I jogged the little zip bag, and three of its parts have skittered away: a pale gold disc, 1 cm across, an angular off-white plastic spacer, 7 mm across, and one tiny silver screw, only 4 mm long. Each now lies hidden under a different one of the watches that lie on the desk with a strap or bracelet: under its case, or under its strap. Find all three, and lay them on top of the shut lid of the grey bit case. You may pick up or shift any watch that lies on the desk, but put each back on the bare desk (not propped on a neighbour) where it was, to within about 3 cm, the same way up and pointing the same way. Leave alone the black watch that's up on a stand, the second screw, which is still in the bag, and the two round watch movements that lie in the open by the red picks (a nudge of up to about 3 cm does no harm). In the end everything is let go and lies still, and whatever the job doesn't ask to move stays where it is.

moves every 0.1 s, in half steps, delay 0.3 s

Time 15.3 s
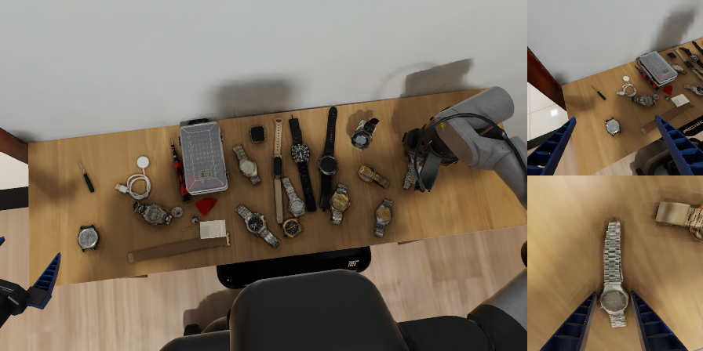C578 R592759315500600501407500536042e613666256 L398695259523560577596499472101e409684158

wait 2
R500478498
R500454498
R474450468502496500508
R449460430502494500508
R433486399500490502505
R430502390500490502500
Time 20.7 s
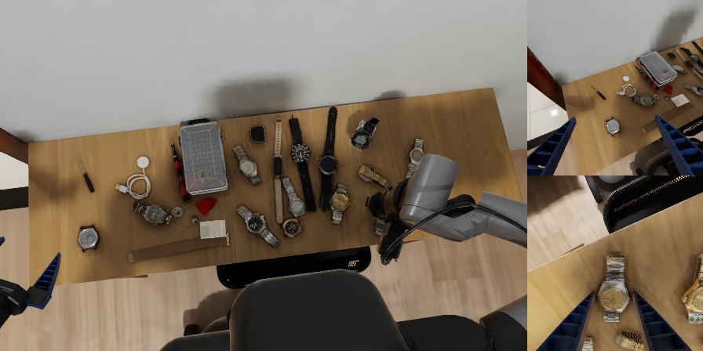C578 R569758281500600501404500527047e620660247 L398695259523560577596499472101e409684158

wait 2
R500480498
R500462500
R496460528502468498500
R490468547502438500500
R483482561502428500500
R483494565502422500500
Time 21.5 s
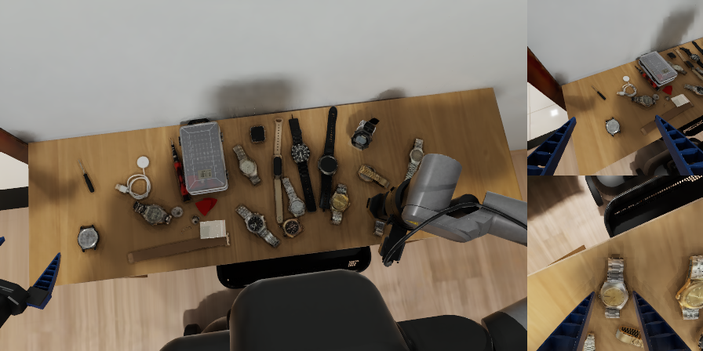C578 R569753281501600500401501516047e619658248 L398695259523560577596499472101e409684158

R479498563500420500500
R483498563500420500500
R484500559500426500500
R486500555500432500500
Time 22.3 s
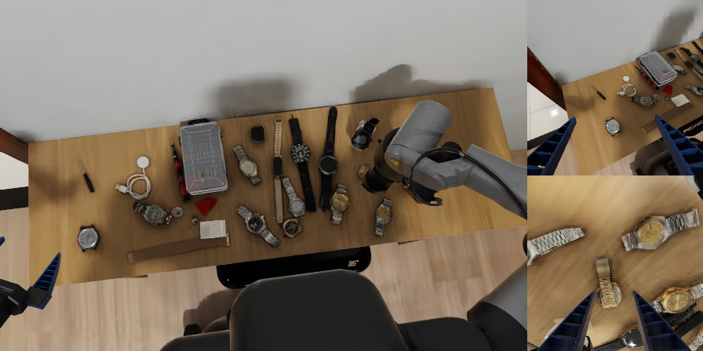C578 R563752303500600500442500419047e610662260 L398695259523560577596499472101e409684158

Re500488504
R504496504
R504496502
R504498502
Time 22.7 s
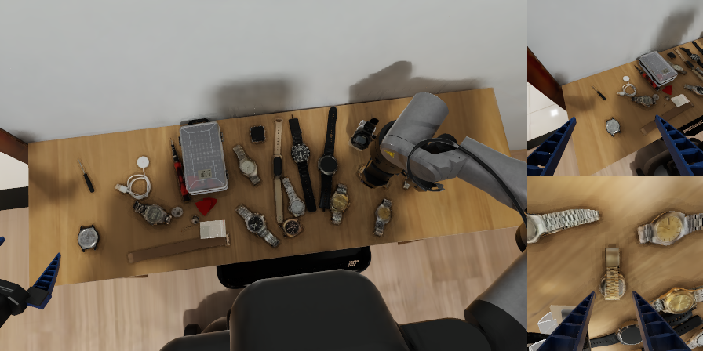C578 R562752305500600500448500414047e608662262 L398695259523560577596499472101e409684158

hold
hold
hold
R500516500
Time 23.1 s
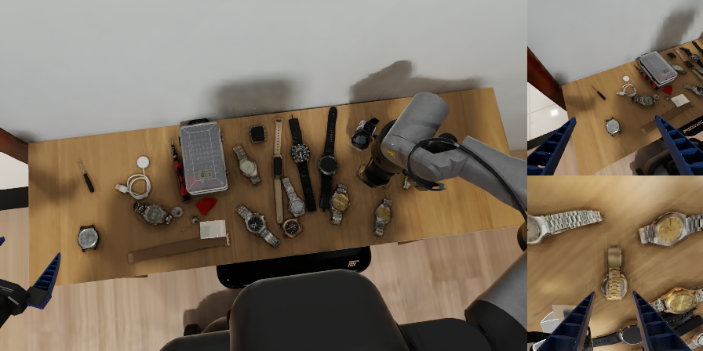C578 R562752305500600500448500415047e608662262 L398695259523560577596499472101e409684158

R500532500
R498536496
R498532496
R498520496500498500479
R498510496500498500479
R498502498500498500489e498490504
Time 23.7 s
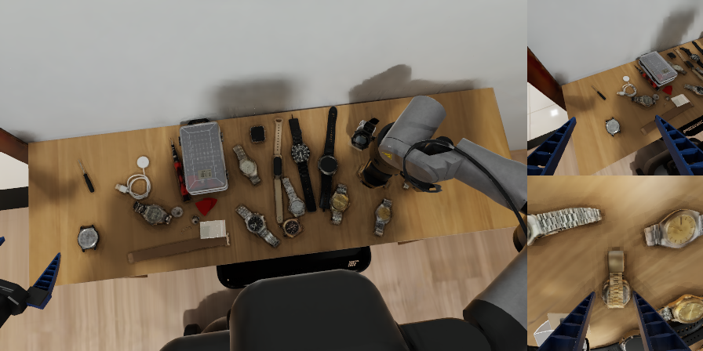C578 R562757306500600500448500415047e607664262 L398695259523560577596499472101e409684158

R498502498500500500490e498490506
R500502496498500500490
R500502496
hold
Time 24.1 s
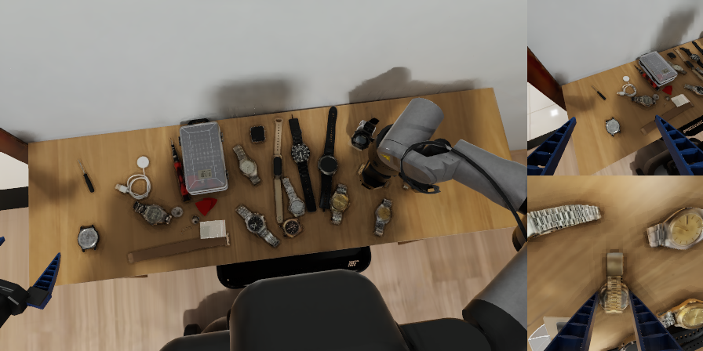C578 R562758306500600501448501414037e607664263 L398695259523560577596499472101e409684158

hold
hold
hold
R483486493
R463468485
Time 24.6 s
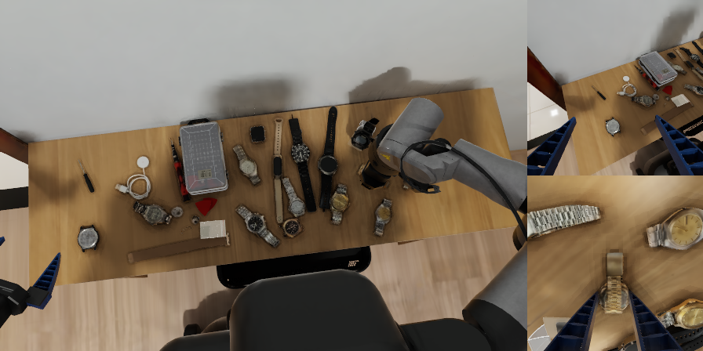C578 R562758305500600500448500414037e607663263 L398695259523560577596499472101e409684158

R451468488
R449478490
R468488496
R488492503
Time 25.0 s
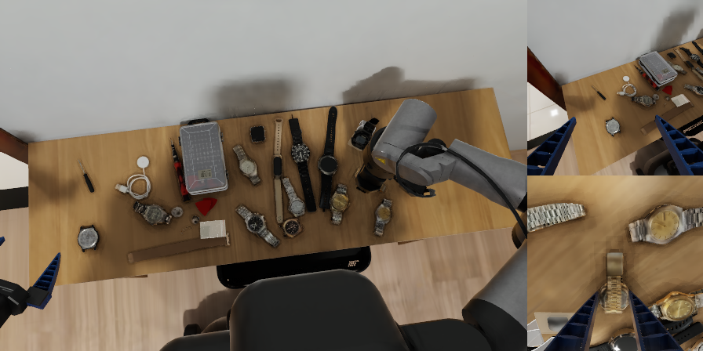C578 R557755302500600499448499415037e606663264 L398695259523560577596499472101e409684158

R500494506
R500496506
R500496506
R500496504
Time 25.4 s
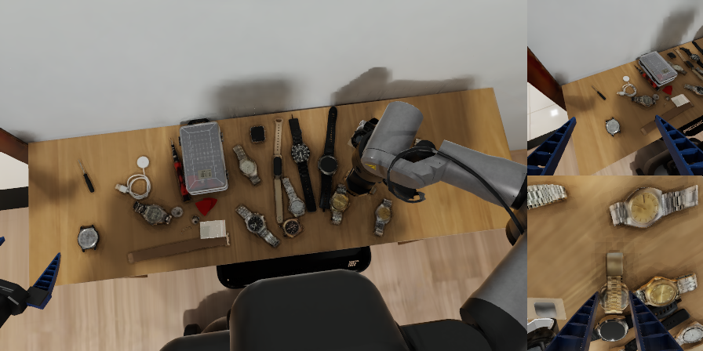C578 R553754301500600499448499414037e604663265 L398695259523560577596499472101e409684158

hold
hold
hold
hold
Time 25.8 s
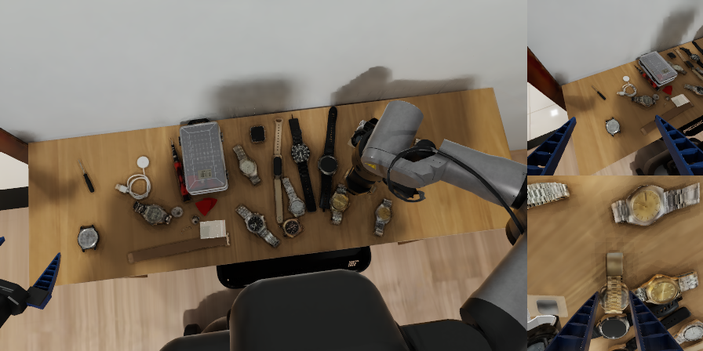C578 R553753301500600500448500414037e605662265 L398695259523560577596499472101e409684158

R521504510
R543506517502498500490
R549516518
R541524513
R522524506
R508522499
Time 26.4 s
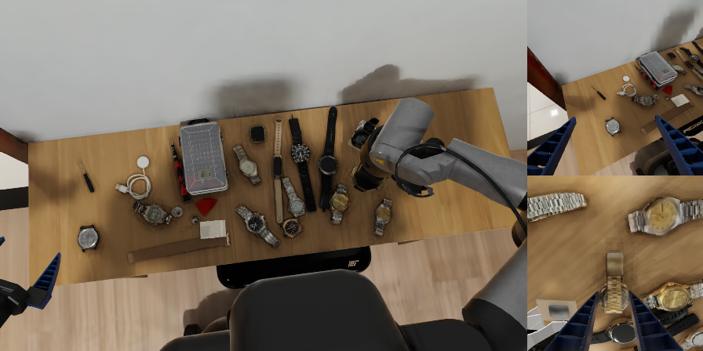C578 R559755304500600501450501414037e606662264 L398695259523560577596499472101e409684158

R498514498498498500514
R498508496498498500509e496494506
R500504498500500500505e498490504
hold
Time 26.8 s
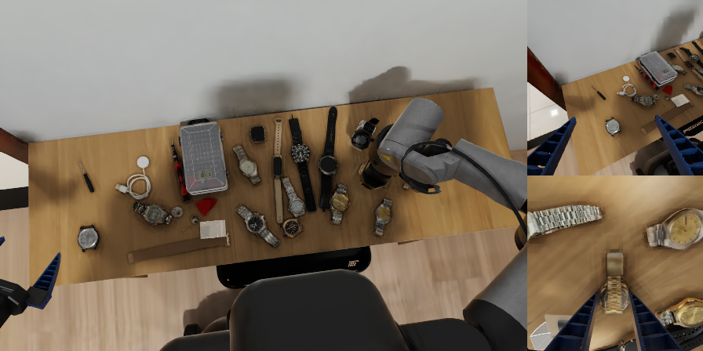C578 R562758306500600501449501414040e607663263 L398695259523560577596499472101e409684158

hold
hold
hold
R498482498
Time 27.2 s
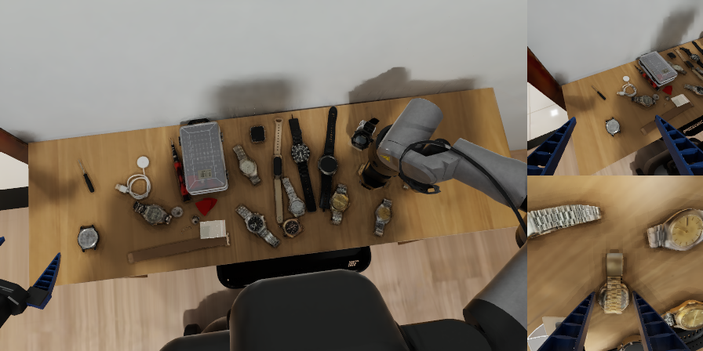C578 R562758305500600501449501414046e607661263 L398695259523560577596499472101e409684158

R498462498
R497460488500530500500
R494466473500562500500
R481484454500574500484
R470496446500580500484
R451502430498578500492
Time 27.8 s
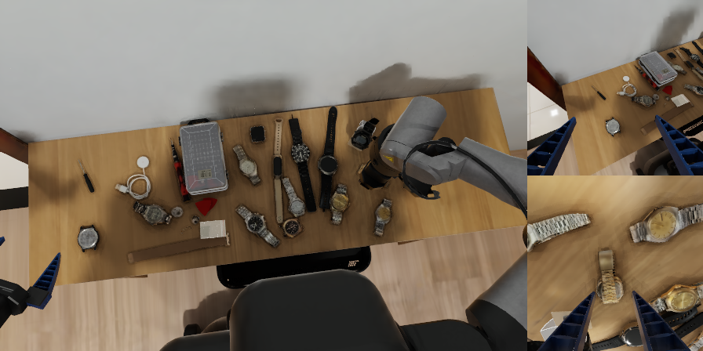C578 R561752302500600500430500429046e608659262 L398695259523560577596499472101e409684158

R439504425500578500500
R431504427500566502500
R433504429498558502500
R450502450498536502500
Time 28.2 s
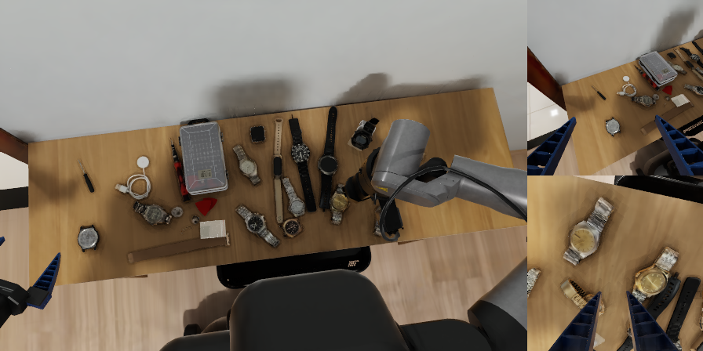C578 R552751290501600501402501483031e608661262 L398695259523560577596499472101e409684158

R468500470500520500500e478496520
R485500487500510500500e487486515
R494500498
hold
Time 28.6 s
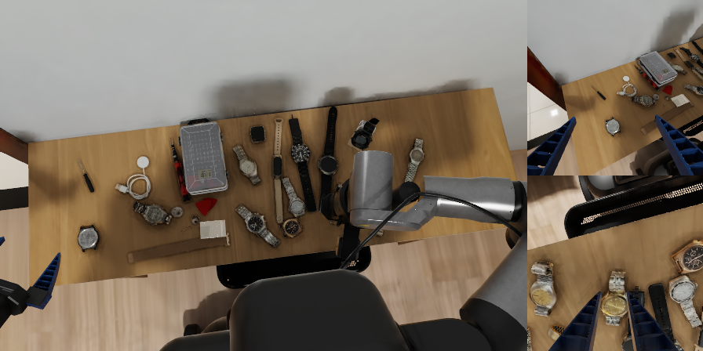C578 R542752279500600500401500516031e605665265 L398695259523560577596499472101e409684158

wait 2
R500506500
R500512498
R500526496
R500536496e492502505
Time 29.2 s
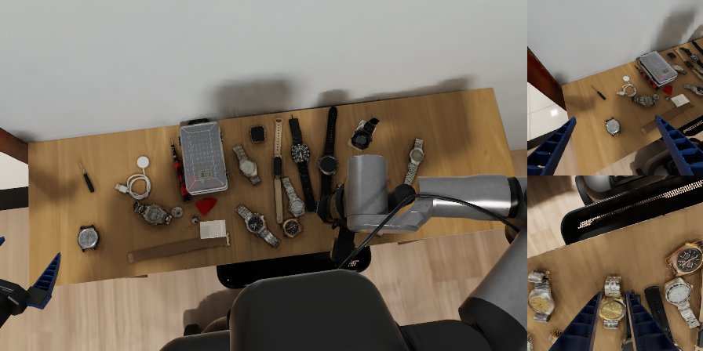C578 R542752279500600500401500516031e603664266 L398695259523560577596499472101e409684158

R502530496e491496507
R502516500
R500508500500498500480
R498504500500500500480
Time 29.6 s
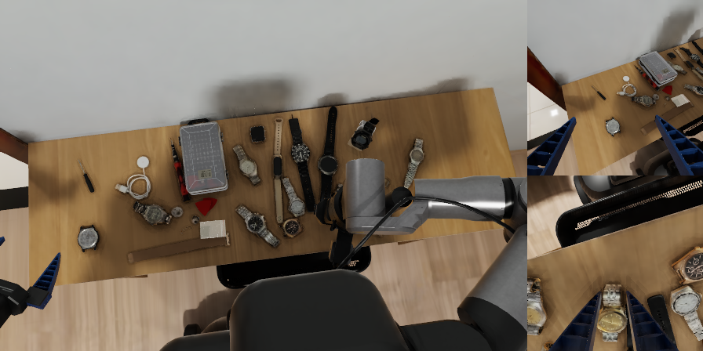C578 R542758278500600500401500515031e603665266 L398695259523560577596499472101e409684158

R500502500500500500489
R500502500500500500489e498492504
R500502500500500500489e498492504
hold
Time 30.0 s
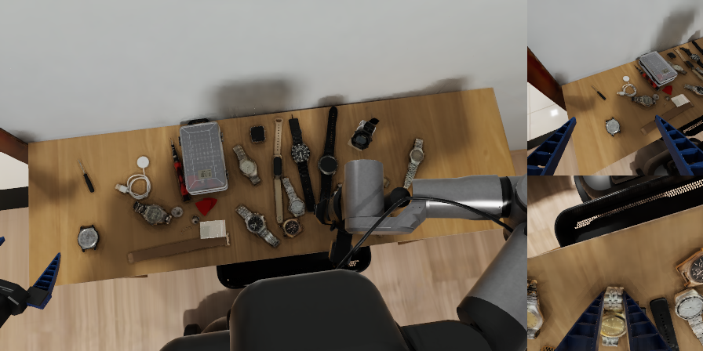C578 R542758279500600500401500515023e602664267 L398695259523560577596499472101e409684158

hold
hold
hold
R514480507
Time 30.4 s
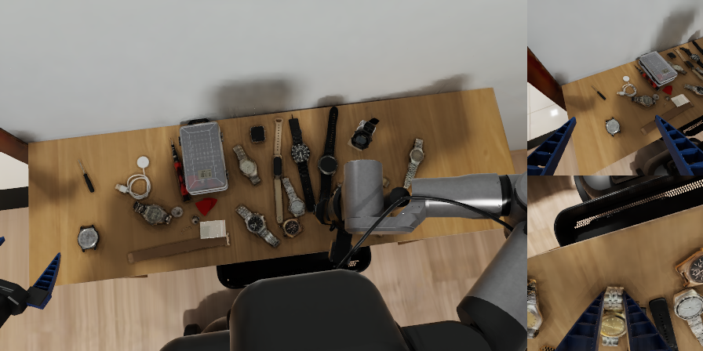C578 R541758279500600500401500515023e603662267 L398695259523560577596499472101e409684158

R525456516
R551460540
R574478554
R567492545
R546498532
R521500516
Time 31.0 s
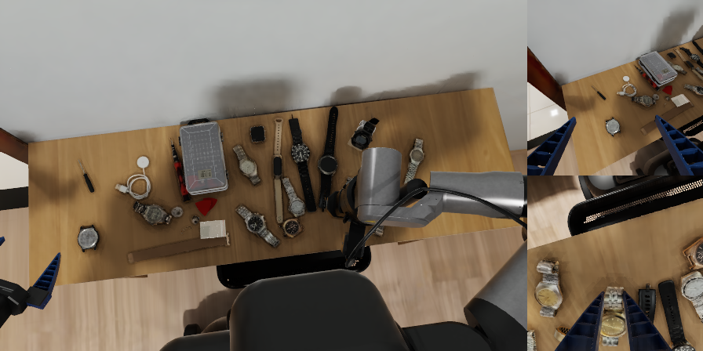C578 R551752284499600500401500514023e607657264 L398695259523560577596499472101e409684158

R508498507
hold
hold
R481500487500498500490
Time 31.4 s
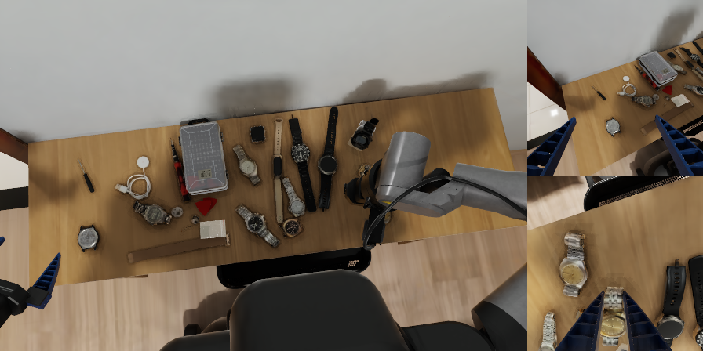C578 R557752288500600500401500515023e610654261 L398695259523560577596499472101e409684158

R460504471
R441510455500496500490
R436514449500494500490
R455518462
R477520480
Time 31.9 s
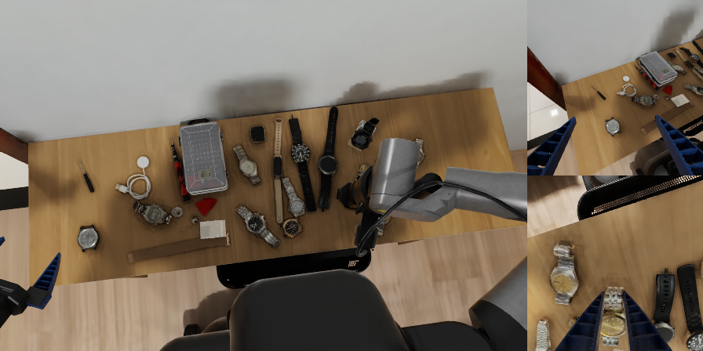C578 R550753284500600501401500515023e608657263 L398695259523560577596499472101e409684158

R497520492
R500520496
R500514498500500500514
R498506498500500500509
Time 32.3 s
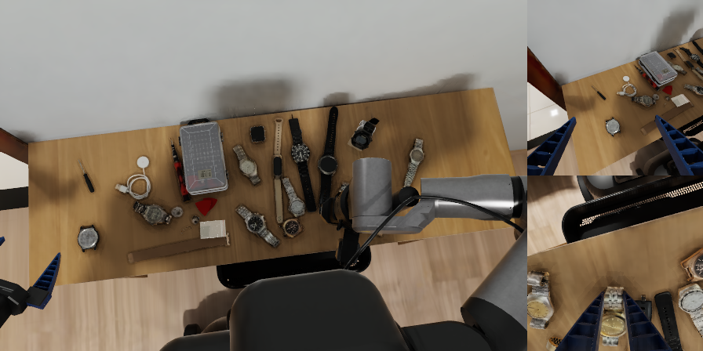C578 R544757279500600501401500513023e604661266 L398695259523560577596499472101e409684158

R500502498500500500505
Re498492504
Re498492504
hold
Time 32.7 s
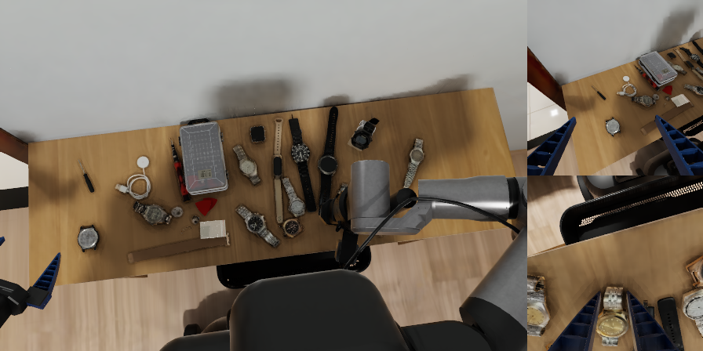C578 R544759279500600501401500513032e604662266 L398695259523560577596499472101e409684158

hold
hold
R500478498
R500454500
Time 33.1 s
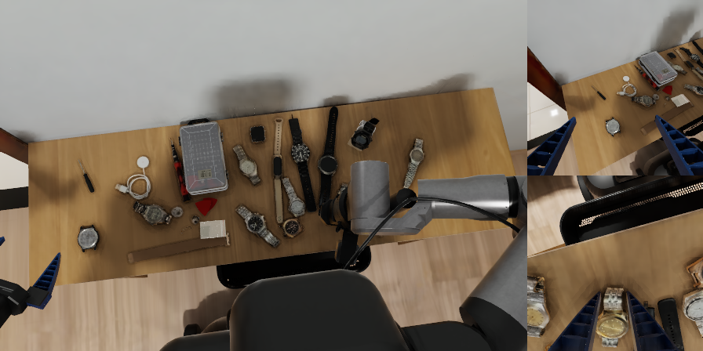C578 R544759279500600501401500513032e604661267 L398695259523560577596499472101e409684158

R494436526502500500524
R491428545502500500524
R483466587502500500512
R479508621
R477522615
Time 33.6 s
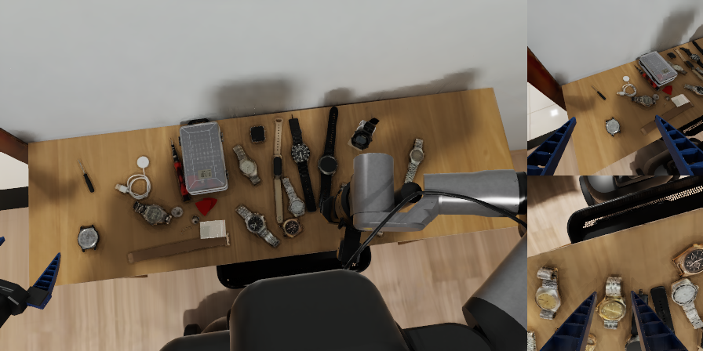C578 R544748281500600499401500513054e602657268 L398695259523560577596499472101e409684158

R476518601
R480514575
R486510555
R492504527
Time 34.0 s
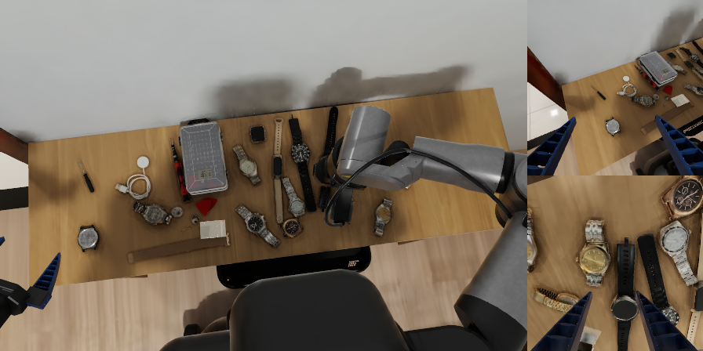C578 R540750303500600499401501512055e595658273 L398695259523560577596499472101e409684158

R493498510
R496498502
R496498502
R496498502
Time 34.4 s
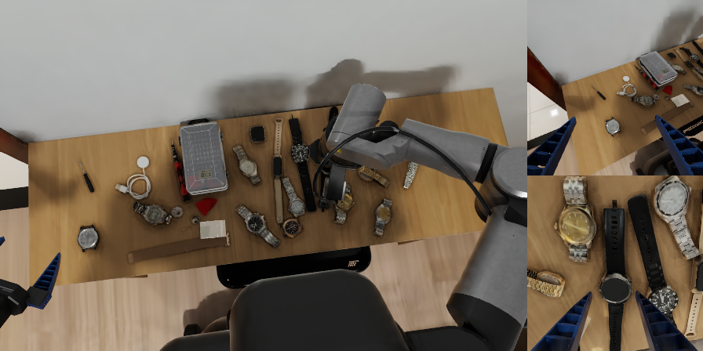C578 R539752310500600500401500513055e591660275 L398695259523560577596499472101e409684158

R496498502
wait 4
R500520502
R500538502500504500500
R504540496
R504530496
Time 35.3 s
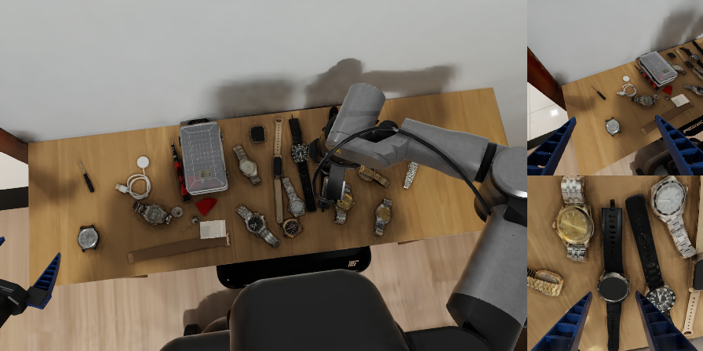C578 R538754311500600501401499513055e590661275 L398695259523560577596499472101e409684158

R504516498500500500481
R504506498500500500480
R504502500500500500489
R504502500500500498491
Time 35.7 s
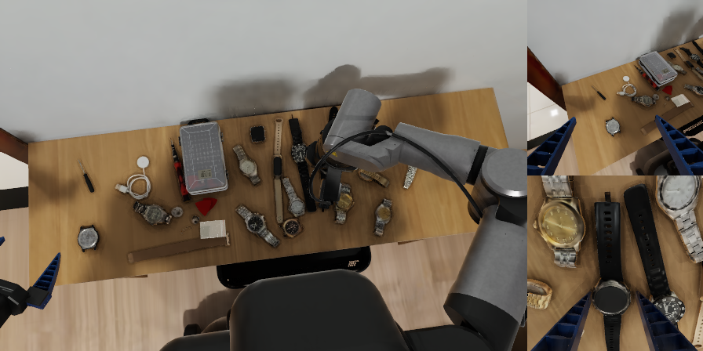C578 R538758310500600500401500514046e589663276 L398695259523560577596499472101e409684158

R504502500500500498491
R504502500500500500491
R504502500
R504502500
R504502500e498492502
R504502500e498492502
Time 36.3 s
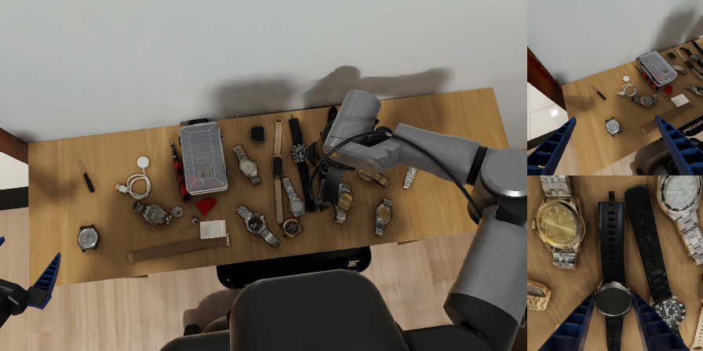C578 R538758310499600500401499514045e589663276 L398695259523560577596499472101e409684158

hold
hold
hold
hold
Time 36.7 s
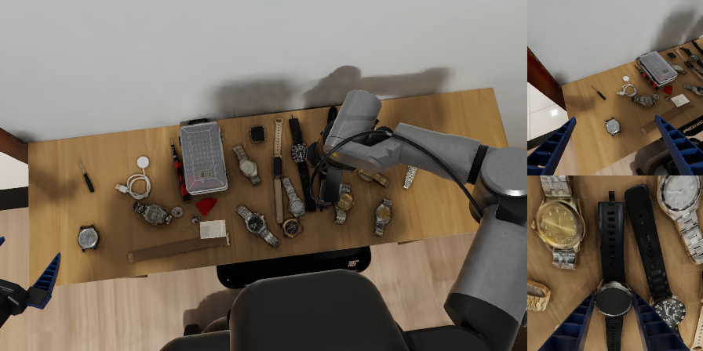C578 R538758310499600500401499514045e589662276 L398695259523560577596499472101e409684158

hold
R502474500
R500446500
R494412504
R492394505
R476402500514492501490
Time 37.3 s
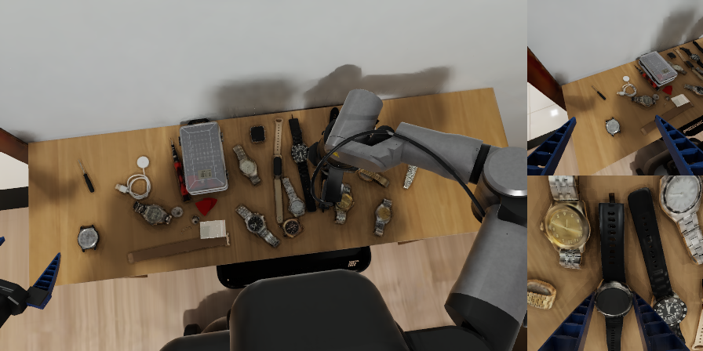C578 R539752309500600499401500514045e590658276 L398695259523560577596499472101e409684158

R458418493524484500490
R430454477535470493490
R410482473545462487490e436474529
R419500462533464488490e428476529
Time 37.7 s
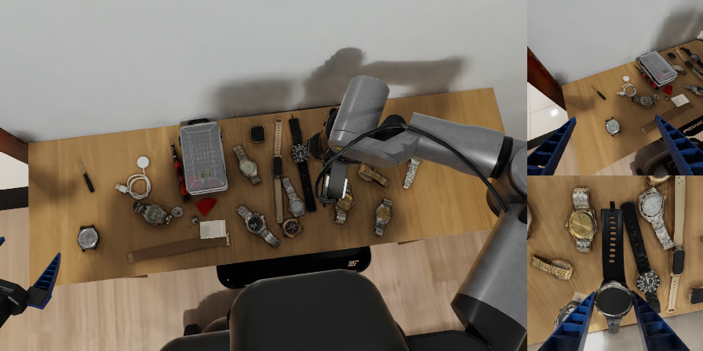C578 R535736309501600508400500510045e590651276 L398695259523560577596499472101e409684158

R444498474525474490490
R473496488514488495490
R489500491502494498490
hold
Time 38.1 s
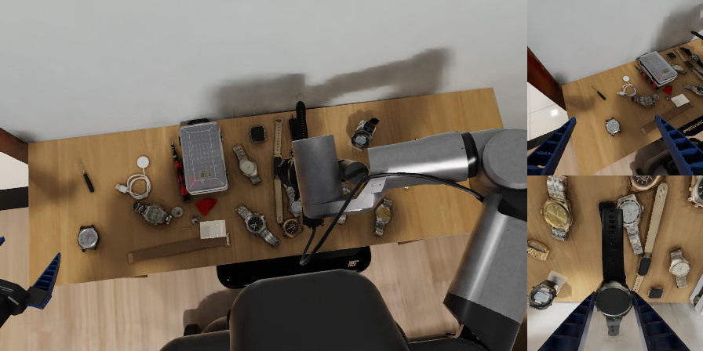C578 R521734305505594535401508490045e581647280 L398695259523560577596499472101e409684158

hold
hold
hold
hold
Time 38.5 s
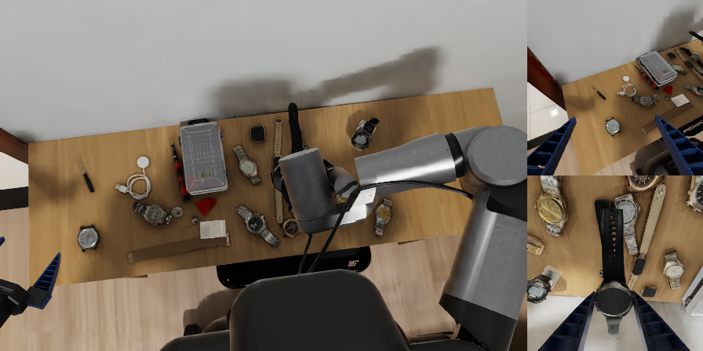C578 R519734304504593536401509488045e580647280 L398695259523560577596499472101e409684158

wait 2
R524498506488508505490
R547498512475516510490
R582500530461534513490
R604504534449542514490e567490469
R576548534467532510490e533518484
R538594523488518503490
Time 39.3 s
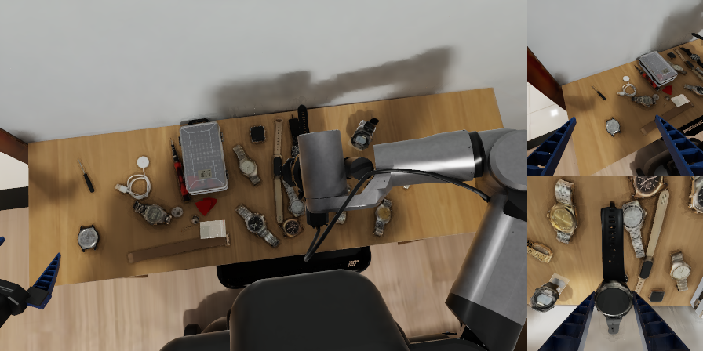C578 R531734305502599511400502500045e587647278 L398695259523560577596499472101e409684158

R514604495492506499490
R506586494
R500558496
R502538496
